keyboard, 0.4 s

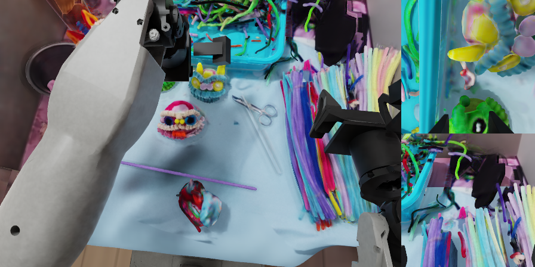R 232 357 175, 10 36 93, 99 1 -11, 89. L -61 432 297, 6 94 34, -2 34 -94, 29. Camera 510, -4 95 32, 100 4 0

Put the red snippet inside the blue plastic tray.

L> d2 f28 w11 e7 j3 x1
